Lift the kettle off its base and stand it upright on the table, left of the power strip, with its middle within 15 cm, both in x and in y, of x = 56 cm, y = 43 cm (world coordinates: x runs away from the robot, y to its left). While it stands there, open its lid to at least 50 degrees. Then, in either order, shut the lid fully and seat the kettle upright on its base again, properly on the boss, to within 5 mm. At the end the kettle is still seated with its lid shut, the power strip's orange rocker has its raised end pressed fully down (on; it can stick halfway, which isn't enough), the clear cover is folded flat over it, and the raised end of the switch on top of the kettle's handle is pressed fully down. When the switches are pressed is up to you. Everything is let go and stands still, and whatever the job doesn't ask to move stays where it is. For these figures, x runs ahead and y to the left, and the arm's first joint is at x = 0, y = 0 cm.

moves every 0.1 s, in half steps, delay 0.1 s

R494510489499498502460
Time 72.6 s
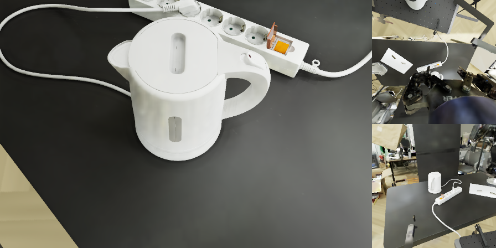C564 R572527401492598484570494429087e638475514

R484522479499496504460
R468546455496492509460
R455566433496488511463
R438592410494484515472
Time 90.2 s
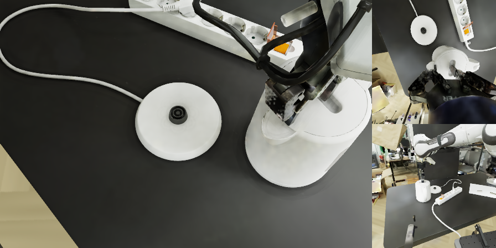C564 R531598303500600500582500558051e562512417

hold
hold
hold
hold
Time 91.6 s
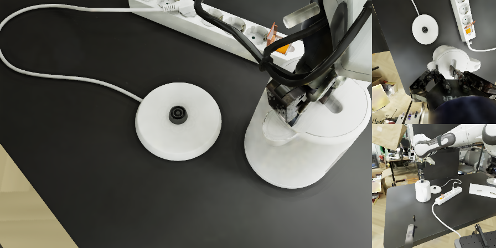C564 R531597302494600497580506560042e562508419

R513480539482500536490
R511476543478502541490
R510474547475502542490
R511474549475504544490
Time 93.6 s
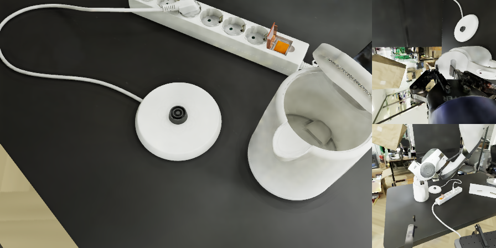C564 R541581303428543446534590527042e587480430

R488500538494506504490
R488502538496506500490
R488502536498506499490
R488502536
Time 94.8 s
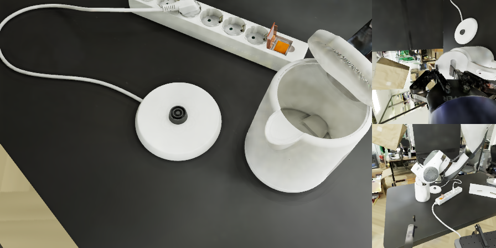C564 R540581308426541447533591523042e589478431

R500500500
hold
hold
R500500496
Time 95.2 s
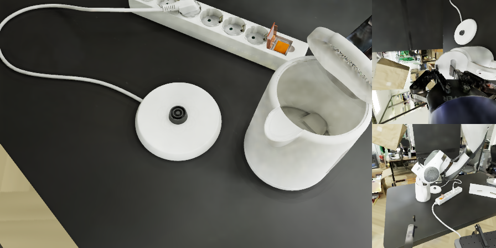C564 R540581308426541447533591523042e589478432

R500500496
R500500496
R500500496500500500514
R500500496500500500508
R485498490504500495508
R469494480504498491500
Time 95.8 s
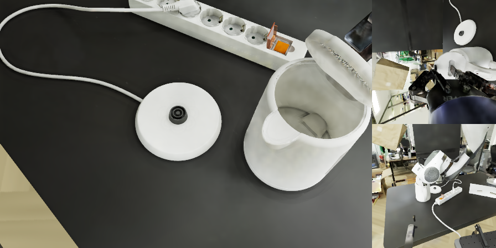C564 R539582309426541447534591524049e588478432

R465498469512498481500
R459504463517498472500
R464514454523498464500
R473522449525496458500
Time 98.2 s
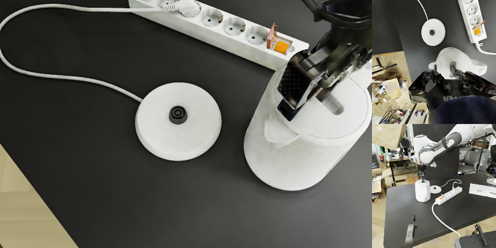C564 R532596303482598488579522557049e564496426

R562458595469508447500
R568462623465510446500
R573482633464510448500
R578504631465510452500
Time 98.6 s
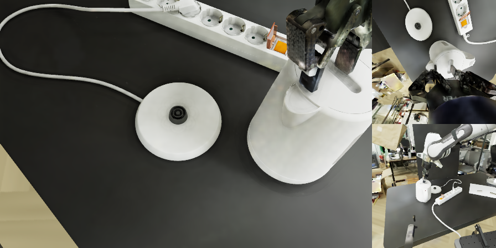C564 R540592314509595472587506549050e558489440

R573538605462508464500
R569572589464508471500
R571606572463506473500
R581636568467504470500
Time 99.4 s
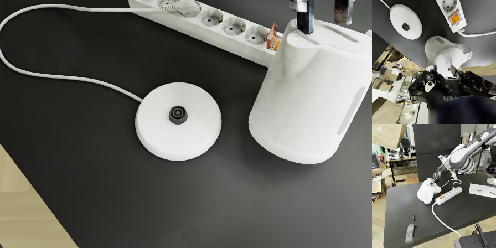C564 R540592327514575435593512535050e547487462

R604624529514484475500
R604624529516484476500
R602624531516484476500
R601624532516484476500
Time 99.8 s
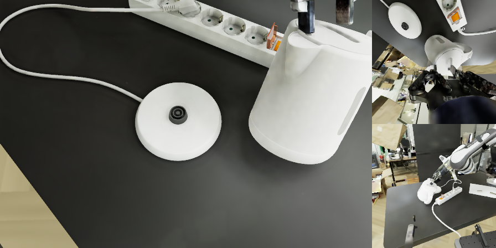C564 R540592326515574434593512534050e546488462

R601624532516484476500
R601626532516484476500
R598626534516484476500
R598626534518484477500
R598626535518484477500
R500500500500500500500
hold
R497492497
R497492497
R497494497
R497498497
R494498493
R493496491
R491496486
R488496480
R487494473
R484494468
R482494463
R481494461
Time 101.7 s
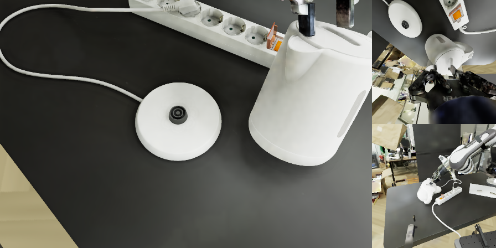C564 R540592324514574434593513534050e546488461

R478492457503500497500
R477492455
R475492454506500496500
R474492451507502494500
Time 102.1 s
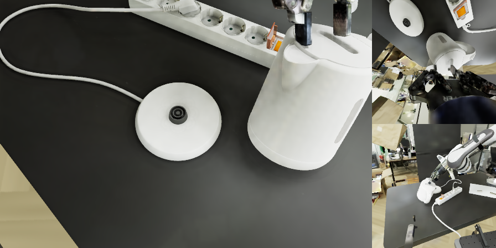C564 R538592320515576436593512535050e546489458

R473492449509502493500
R473492447511502494500
R474492445512502492500
R474492445514502492500
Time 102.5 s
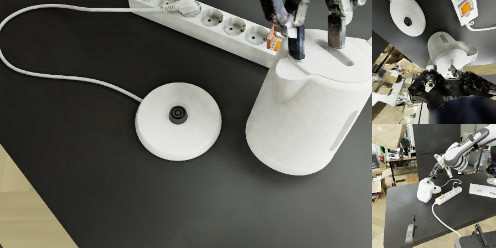C564 R535593316516579441593507535050e547490453

R476492446514502491500
R473492447514502491500
R475494448515502489500
R475494448515502489500
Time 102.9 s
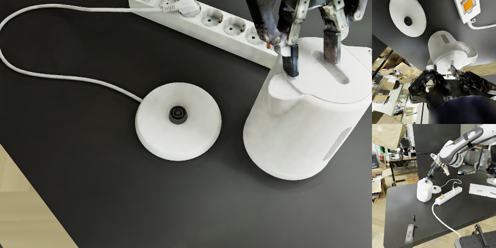C564 R534593312518583447594502535050e548492448

R477494448515502489500
R479496449515500489500
R485496451513500488500
R488496454513500488500
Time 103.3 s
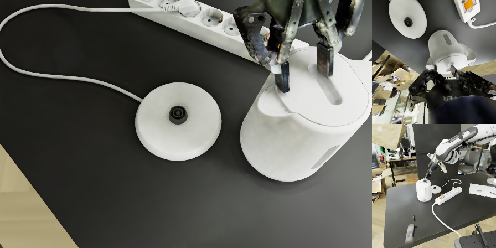C564 R531595308522587456593494535050e549496442

R490496460511502489500
R490496464510502491500
R492492471507500494500
R492492476504500495500
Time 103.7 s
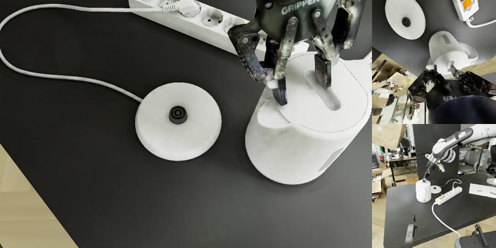C564 R531596306525588460593489535050e549498439

R491490479
R491490479
R491492479
R491492479
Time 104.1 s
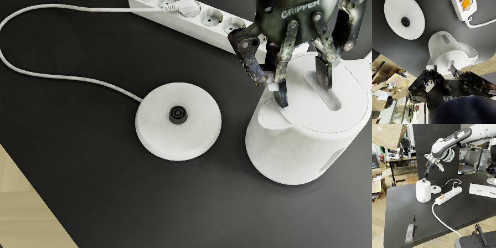C564 R532596306526589462593488535050e549499437

R491492479
R492492482
R491492486
R490492492
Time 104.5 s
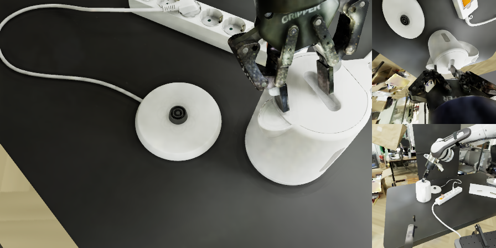C564 R532596304527588462593487535050e549501436

R491492496
R492492499
R495494502
R497496503
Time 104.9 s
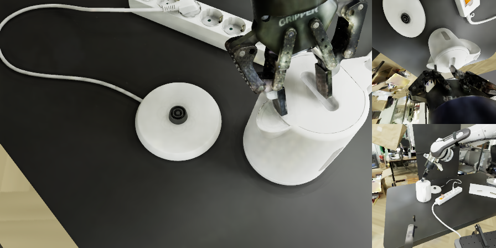C564 R531596303527588461593487534050e549501436

R499496504
R499498504
R499498504
R499498504
R499498504
R499498504
R499498504
R499498504
R499498504
R499498504
R496482500
R494468498
R494446498499500502500
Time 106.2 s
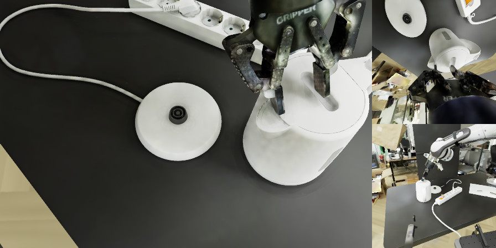C564 R529594303526588460593488534050e549500436

R501428498
R513430509
R526436521504498495500
R556468556505496493500
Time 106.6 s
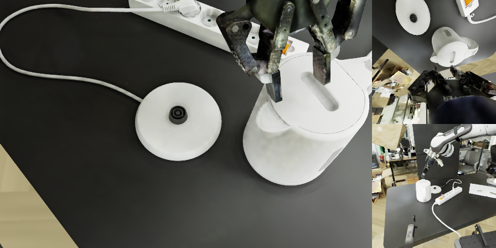C564 R528585303523589460593491534050e551496438

R577498590502496494500
R594520613497496497500
R598528624491496501500
R596528625485496505500
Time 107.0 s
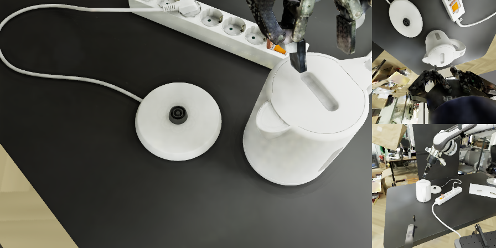C564 R537585313526588460593489536050e553489446

R590528623484496507500
R581532606484498509500
R572538592484500507500
R563552565483504504500
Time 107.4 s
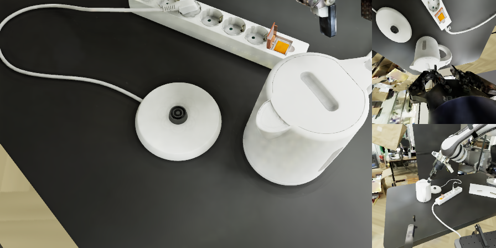C564 R547589327524585453593494537050e555481456

R554562542483506500500
R548572525484506498500
R548576510483506494500
R530564494480508497500
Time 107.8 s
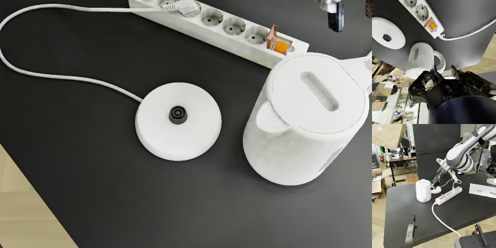C564 R553599333521582448594497533050e553482458

R517550483477508500500
R512530479480506501500
R512514481487502501500
R513504483491500501500
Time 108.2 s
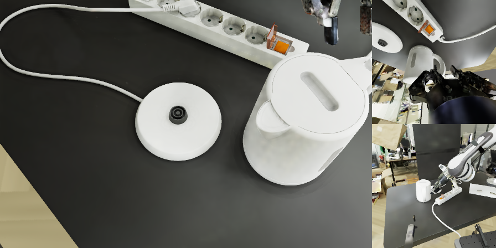C564 R554606333519578441596498529050e548487457

R512498485493498502500
R511496487
R511498487
R511498489
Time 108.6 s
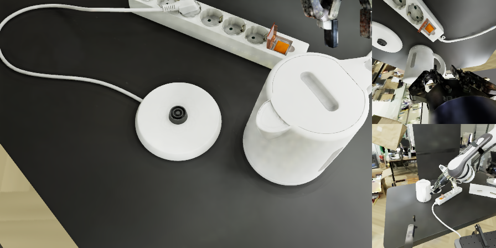C564 R554606332519577439596500529050e547488456

R509500493
R506500496
hold
hold
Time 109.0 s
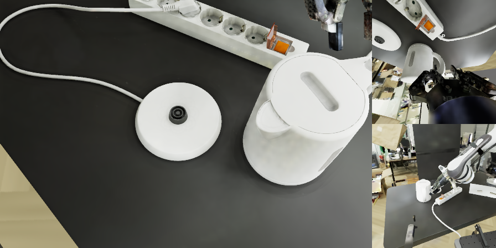C564 R555606331519577439595500530050e547489456

hold
R500496500
R498496499
hold
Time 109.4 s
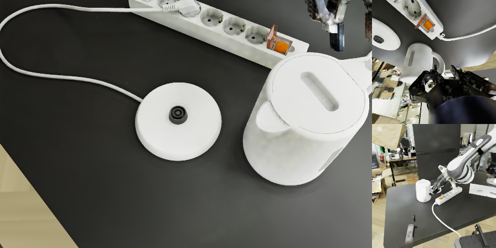C564 R556606331519576438595500530050e546489456

R497498501
R497498501
R497498501
R497498501
R502514488501500498488
R507532475502500501488
R512542462502500501491
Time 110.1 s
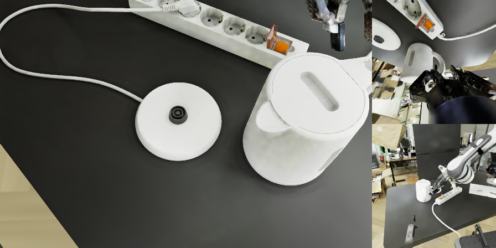C564 R555606331519576438595500530037e546490455

R516546453
R515542450
R511536455
R506532462
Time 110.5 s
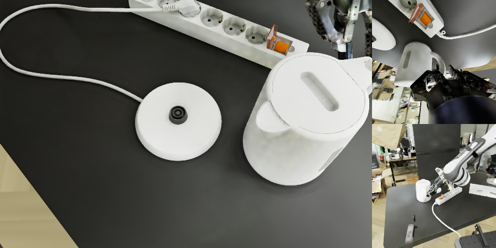C564 R558611325520577439595500531038e547493449

R501528468
R499524474
R500522477
R502520477
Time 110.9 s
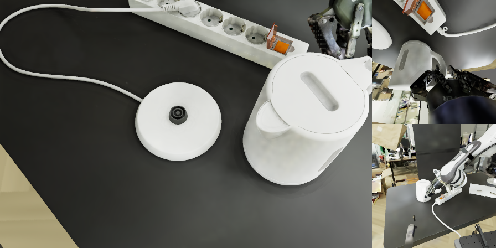C564 R559614322520577439595500531038e547496445

R503520475
R502520477
R501518481
R499514487
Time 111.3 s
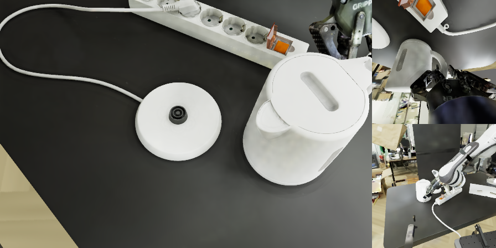C564 R560615320520577439595500531038e547497444

R500512489
R499512491
R498512493
R500510494
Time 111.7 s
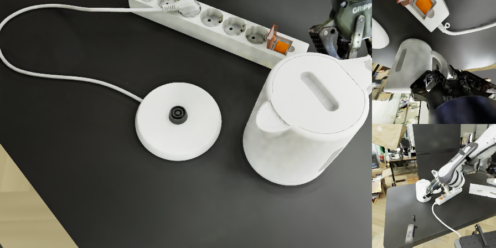C564 R559616320519577439595500531038e547497443

R500506494
hold
hold
hold
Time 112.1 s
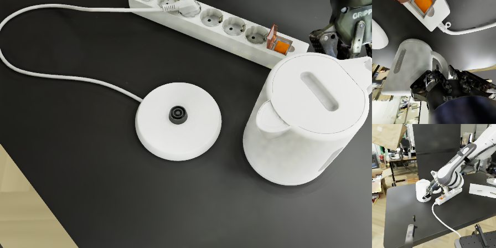C564 R559616319519577439595500530038e548498441

hold
hold
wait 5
R501498503500498500477
R503498503500498500477
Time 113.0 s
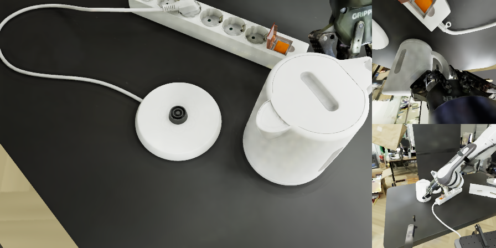C564 R559616319519577439596500529032e548498441

R503498503500498500480
R505498504500498500486
R503472503500498500486
R501446503500498500486
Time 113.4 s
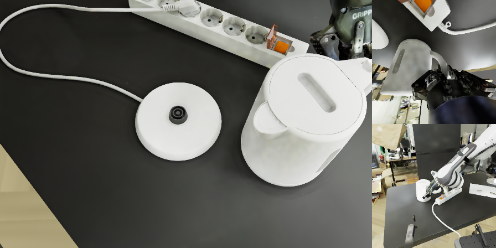C564 R559616319519577439596500529029e548497442

R495424502
R487406501
R458410503499512502490
R435424503500526504490
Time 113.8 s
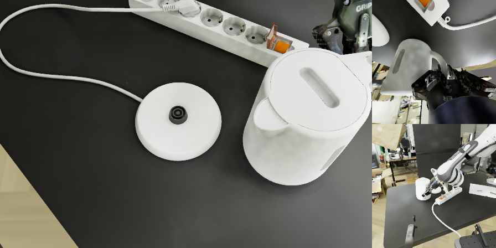C564 R556608317519576438596498526029e549494444

R409446502502538505490
R391462499502544505490
R377470491500550506490
R372468483499552508490
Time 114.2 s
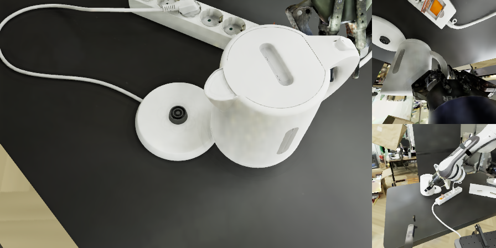C564 R544607319508577437600497508029e552491444

R372466476497552507490
R371462472497552507490
R399472472495540507490
R426486474495530507490
